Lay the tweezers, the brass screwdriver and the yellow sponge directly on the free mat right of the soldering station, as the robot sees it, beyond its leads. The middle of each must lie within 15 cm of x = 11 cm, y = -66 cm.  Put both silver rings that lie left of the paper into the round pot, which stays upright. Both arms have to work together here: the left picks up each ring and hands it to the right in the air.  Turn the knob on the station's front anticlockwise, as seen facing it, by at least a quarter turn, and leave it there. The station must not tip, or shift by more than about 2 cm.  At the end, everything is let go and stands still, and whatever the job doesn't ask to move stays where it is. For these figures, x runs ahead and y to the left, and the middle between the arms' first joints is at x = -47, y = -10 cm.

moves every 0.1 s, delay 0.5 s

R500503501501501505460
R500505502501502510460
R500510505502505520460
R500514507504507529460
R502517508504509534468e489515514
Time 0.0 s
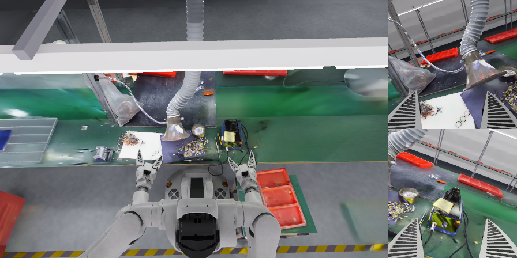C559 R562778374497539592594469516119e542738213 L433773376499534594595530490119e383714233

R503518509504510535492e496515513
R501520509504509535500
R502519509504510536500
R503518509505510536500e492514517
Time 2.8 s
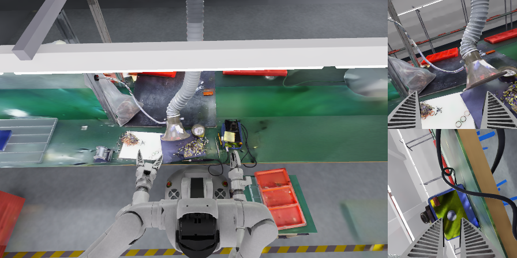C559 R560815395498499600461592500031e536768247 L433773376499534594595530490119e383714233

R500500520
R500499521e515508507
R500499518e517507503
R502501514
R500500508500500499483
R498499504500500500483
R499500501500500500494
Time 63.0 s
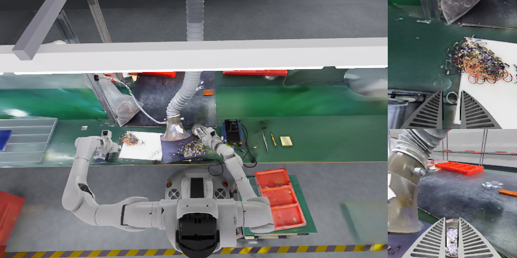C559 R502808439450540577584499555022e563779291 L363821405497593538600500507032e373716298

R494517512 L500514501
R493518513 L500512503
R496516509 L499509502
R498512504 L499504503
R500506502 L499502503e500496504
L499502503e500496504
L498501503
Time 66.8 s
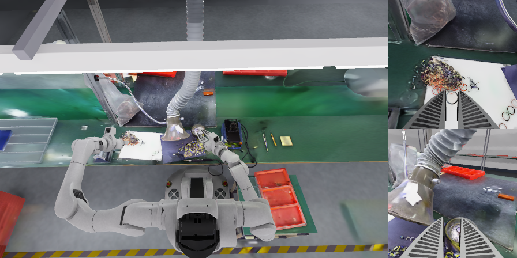C559 R503795419445536575580497560030e571778276 L389804409522583552598480492021e372713287

R450490475514480498500e500503520 L552477474508507488500e506512466
R445489486515479498500e490508535 L548478476507507489500e506508470
R441488493515479498500 L545480477507506489500
R444487500515481498500 L533484484506504492500
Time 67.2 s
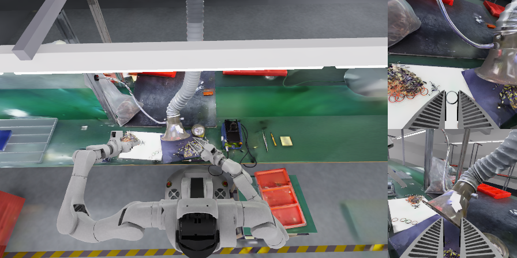C559 R486789400426525562560482578030e580775269 L411795403542570558591466476021e373721274

R447487503515483499500 L520490490504503495500
R460489503511488499500 L509494496502501497500
R473490503508492500500 L501498500
R486495502504495500500 L499499502
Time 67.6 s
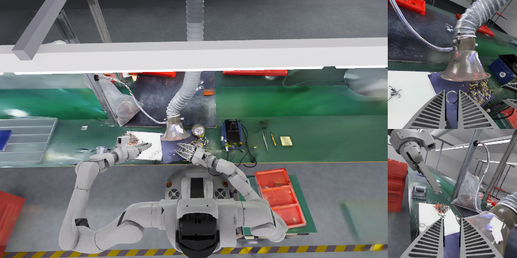C559 R463787390410517541533466588030e579776278 L432784394558555560581455463021e375726262

R495497501 L499499502
R498498500 L499499502
R498499499 L499499502
R498499498
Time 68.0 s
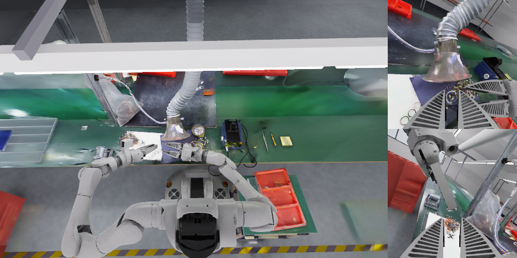C559 R448784390405514527518454587030e573777292 L437782391562551560578453460021e377729258

R498500498
R498500498
hold
hold
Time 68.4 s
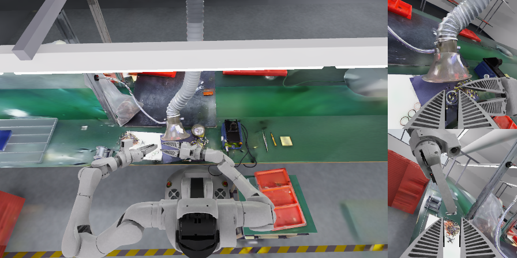C559 R446783391404513525516452586030e572777296 L437782391562551560578453460021e377729258

hold
R493501502
R488502503
R489501505
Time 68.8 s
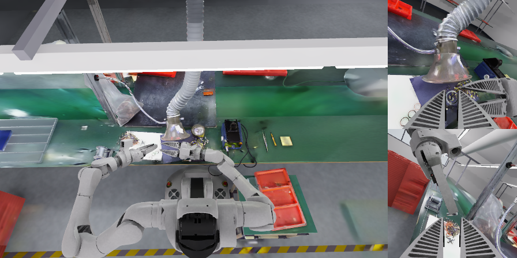C559 R445783390404513524515452586030e571777296 L437782391562550560578452460021e377729258

R492500506
R493500505
R494501504
R495502504
R496502504
R496501504
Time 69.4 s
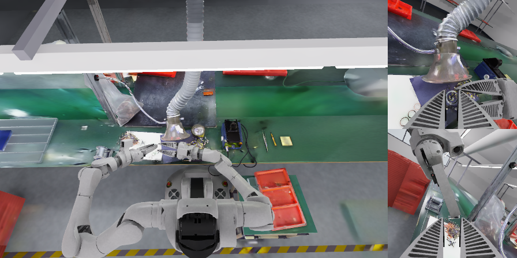C559 R441783391404513523514452586030e568777298 L437782391562550560578452460021e377729258

R497501504
R498501504
R499502503
R500502503500501500488
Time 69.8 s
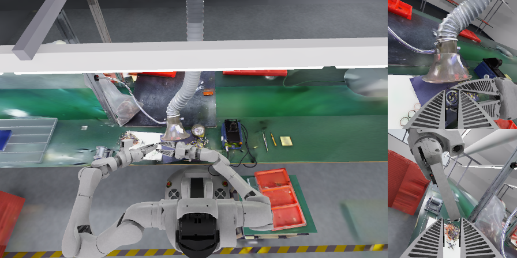C559 R439783391404513523514451586030e567778299 L437782391562550560578452460021e377729258

R500501503500501500488
R500501502500501499495
hold
hold
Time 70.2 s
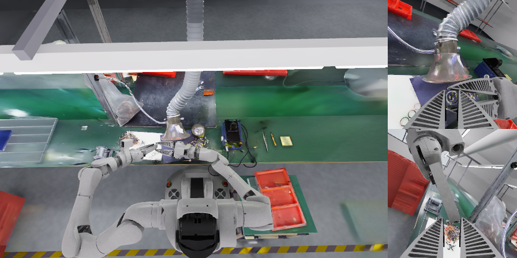C559 R437783391404513523514451586030e566778299 L437782391562550560578453460021e377729258

hold
R501501500500500500507
hold
hold
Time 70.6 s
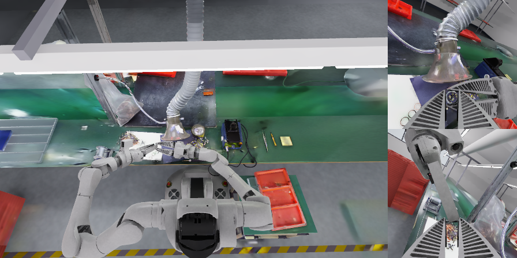C559 R437784392404513524515451586022e566778299 L437782391562551560578453460021e377729258

hold
L500500499500500500512
L500500500500500500512
L501499500500500500508
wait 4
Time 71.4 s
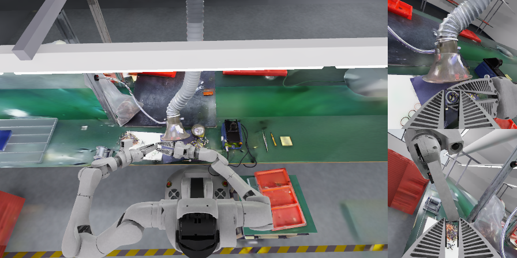C559 R437784392404513524515451586022e566778299 L437782391562550561578453460028e377729258

R508498498 L493495494
R517497496 L487489487
R534501500494505500500 L474490480
R547506504489510500500 L463490478
R555514508484514498500 L465495482
R559517510482516498500 L473499486
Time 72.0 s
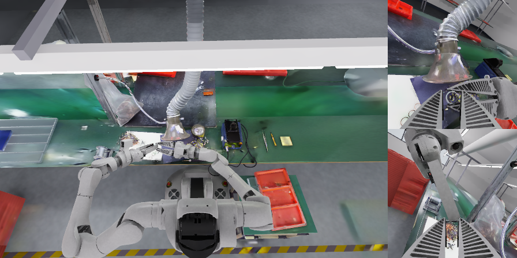C559 R438784392404514524515451586022e567778298 L435780391561550561578453460032e377728256

R560517510481517498500 L485502492
R559518510481517499500e508498471 L494504497
R558517510482516499500e502499477 L498503499
R556517510481516499500 L498503499e498494500
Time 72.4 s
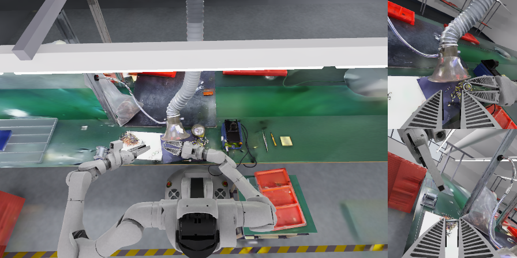C559 R456784395408518535526462589022e574777290 L424774384562549561578453459032e378725251

R548517517484517500500 L498503499e498494500
R541518525487517501500 L498502499
R529519535492517502500
R521520545496518502500
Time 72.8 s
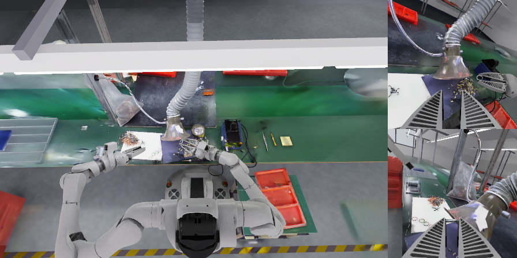C559 R479790402418529549545480587022e580776281 L421773382562550561578453459032e378723249

R512520549498517502500
R506519550500516502500
R502513539501511501500
R500506527501507501500
